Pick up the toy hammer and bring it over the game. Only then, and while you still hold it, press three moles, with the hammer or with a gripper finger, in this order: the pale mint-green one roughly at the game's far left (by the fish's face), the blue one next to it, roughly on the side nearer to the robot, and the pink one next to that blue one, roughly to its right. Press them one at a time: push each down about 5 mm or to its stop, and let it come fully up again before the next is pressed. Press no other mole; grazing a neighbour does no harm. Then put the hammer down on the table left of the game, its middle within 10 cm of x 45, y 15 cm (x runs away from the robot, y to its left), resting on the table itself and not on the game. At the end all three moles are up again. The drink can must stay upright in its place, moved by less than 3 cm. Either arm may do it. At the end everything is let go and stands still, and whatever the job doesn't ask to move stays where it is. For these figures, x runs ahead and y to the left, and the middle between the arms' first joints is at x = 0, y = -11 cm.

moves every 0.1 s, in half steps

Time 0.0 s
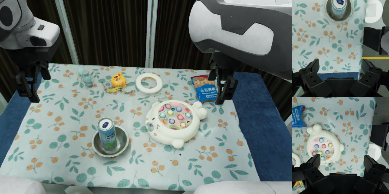C549 R551613353499600500500500400085e551527235 L429615354500600495497495400085e426526240

L501504516500504500500
L498508531500510497500
L496518568499516496500
L495526590500518494500
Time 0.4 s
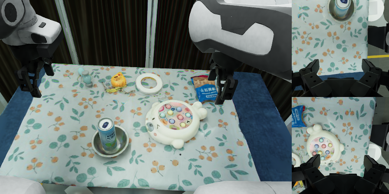C549 R551613353499600500500500400085e551527235 L429617363502600496488496401085e425523250

L495532612500520494500
L498534615499522493500
L496534619499526493500
L496536619499528493500
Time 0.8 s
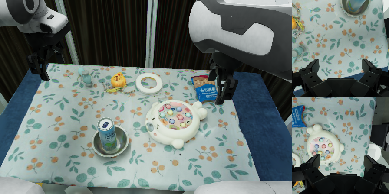C549 R551613353499600500500500400085e551527235 L428625386505600495470497405085e425519278

L498540617498528491500
L496540616496530493500
L496544616496530493500
L499546613495530491500
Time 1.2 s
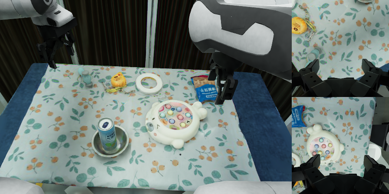C549 R551613353499600500500500400085e551527235 L427634410509599492450497414085e427525305

L497550610495530491500
L494554610495530491500
L500560605495530491500
L501566603495528494500
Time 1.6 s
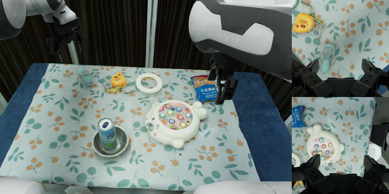C549 R551613353499600500500500400085e551527235 L427647432511598486432498427085e427540328

L501570591495526494500
L500572578495524494500
L500566554496520496500
L501558540496518496500
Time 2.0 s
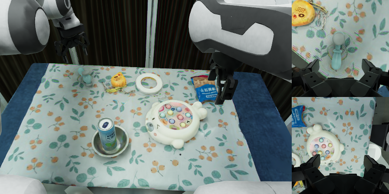C549 R551613353499600500500500400085e551527235 L427662446512597481420499440085e425558344

L503540521496516498500
L501528513496512498500
L500512506499506499500
hold
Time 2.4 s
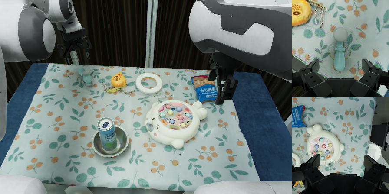C549 R551613353499600500500500400085e551527235 L427667448512597479416498445085e425565348

hold
hold
hold
hold
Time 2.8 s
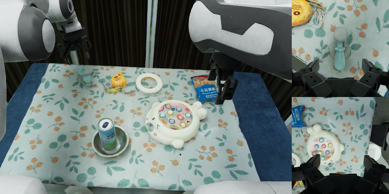C549 R551613353499600500500500400085e551527235 L427667448512597479416499445085e425565348

hold
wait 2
L503514497500502500462
L505528493501502499462
L509550489503502497465
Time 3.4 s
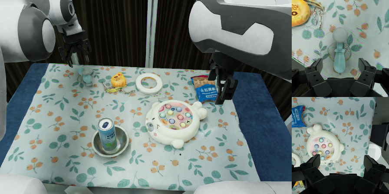C549 R551613353499600500500500400085e551527235 L428670447512597479416499447067e425566348

L509560486503502497475
L509554489500500497485
L507544493501500499495
L504528499
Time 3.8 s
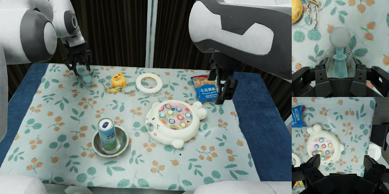C549 R551613353499600500500500400085e551527235 L429681445513597479415500447046e425568349

L503522497
L501510499
hold
hold
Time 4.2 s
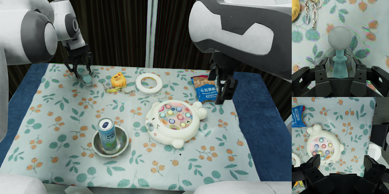C549 R551613353499600500500500400085e551527235 L429683444513597480415501447046e425568349

hold
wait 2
L500500500500500500460
L500500500500500500460
L500500500500500500460
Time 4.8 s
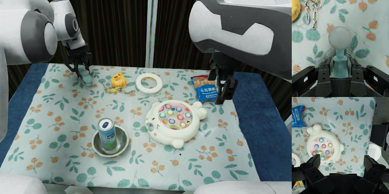C549 R551613353499600500500500400085e551527235 L430683444513597480415501447029e425568349

L500500500500500500467
L500500500500500500475
L500500500500500500475
L500500500500500500475
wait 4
L501484499
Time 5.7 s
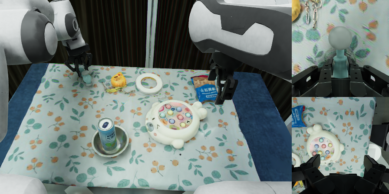C549 R551613353499600500500500400085e551527235 L430683444514597480415501447025e425567349

L503468497
L522438483
L540422472
L569424454501500501490
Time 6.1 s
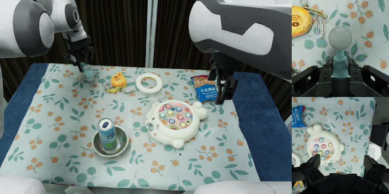C549 R551613353499600500500500400085e551527235 L436670441514597480415501447025e427558344

L583436442503500503490
L593456433507500505490
L594464434508498506490
L594474434508498506490
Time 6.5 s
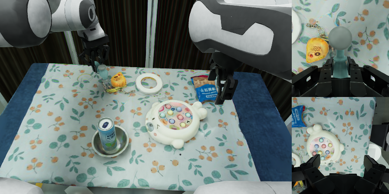C549 R551613353499600500500500400085e551527235 L455660428511598484415501447025e434544332

L594480434507500507490
L597486435509500508490
L599488433511500509490
L599494433509500508490
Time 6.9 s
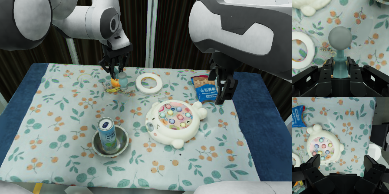C549 R551613353499600500500500400085e551527235 L477657414506599490415500447025e441536322

L597498435508500509490
L597504437509498508490
L598506436509498508490
L591510437507500505490
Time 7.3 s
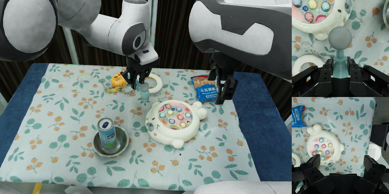C549 R551613353499600500500500400085e551527235 L498658400501600495415499447025e447533315

L582514445507500505490
L566516460507500505490
L556520466504500504490
L538518479
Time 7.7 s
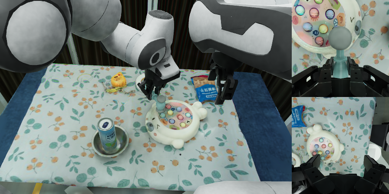C549 R551613353499600500500500400085e551527235 L511661391499600498415498447025e452533313

L525516489
L511506498
L506502500
hold
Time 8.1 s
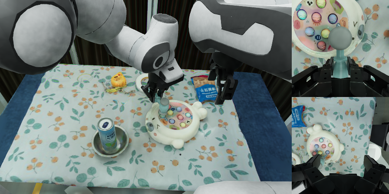C549 R551613353499600500500500400085e551527235 L514663390498600498415498447025e453534314

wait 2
L500504503
L498510504
L500518503501500499490
L501522501
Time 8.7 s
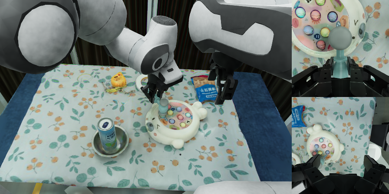C549 R551613353499600500500500400085e551527235 L513665391499600499415498447025e453535315

L503520500
L501516501
L501512501
L501510501
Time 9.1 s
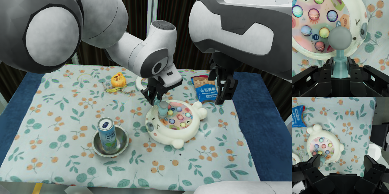C549 R551613353499600500500500400085e551527235 L513668390499600499415498447025e454536316

L500506500
L500506500
L500506500
L500506500
L500506500
L500506500
L500506500
L500506500
L501492499
L504476499
L518466487
L530466473
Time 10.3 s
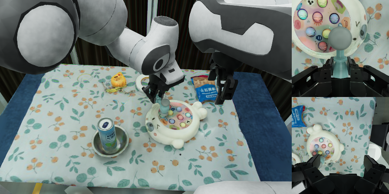C549 R551613353499600500500500400085e551527235 L516663389499600499415499447025e454535315

L540492464
L540510467
L524522481
L510524493
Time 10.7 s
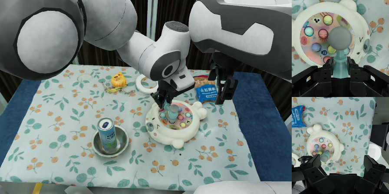C549 R551613353499600500500500400085e551527235 L522665383499600499415498447025e456535314

L501522501
L501518501
L501514501
L501510501
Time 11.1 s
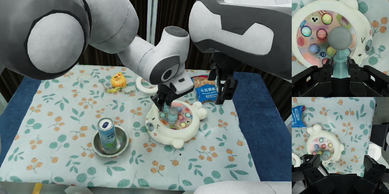C549 R551613353499600500500500400085e551527235 L522668384499600499415498447025e457536315

L501506501
L500504500
L500504500
L500504500
L500504500
L500504500
L500504500
L500504500
L501490501503500500490
L504476502
L518466508
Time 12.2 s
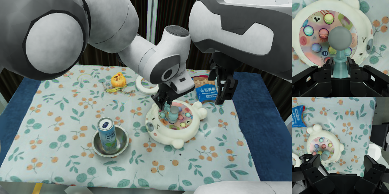C549 R551613353499600500500500400085e551527235 L523666384499600501415500447025e457536315

L528466513
L539484519501500501490
L540502521
L526516514
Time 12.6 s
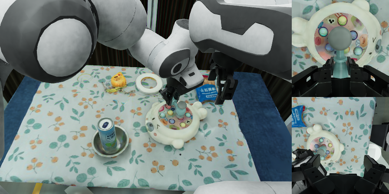C549 R551613353499600500500500400085e551527235 L530664388499600502415500447025e460538316

L512518508
L500516503
L501516501
L501512501
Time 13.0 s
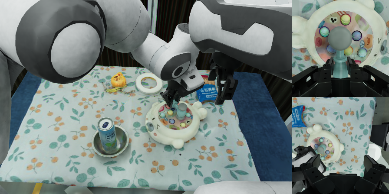C549 R551613353499600500500500400085e551527235 L531668388498600501415499447025e461541318

L500510500
L500504500
L500504500
L500504500
L501504499
L501504499
L501504499
L501504499
L501504499
L492490500
L482476500
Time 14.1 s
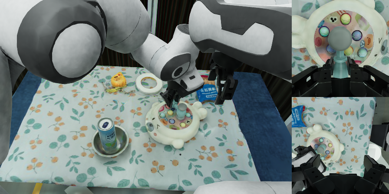C549 R551613353499600500500500400085e551527235 L530668389498600502415499447025e460540318

L440460502
L405454502
L375466499
L374478500
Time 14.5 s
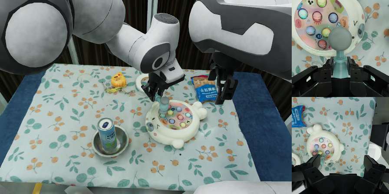C549 R551613353499600500500500400085e551527235 L510661390498600502415499447025e451532312

L375488499497500497490
L374490500496500496490
L371496500493500495490
L374500500492502494490
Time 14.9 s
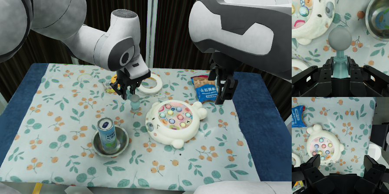C549 R551613353499600500500500400085e551527235 L483660391500600498416499446025e441527308

L377506500491502492490
L377508500491500492490
L377516500489500494490
L380520500488502492490
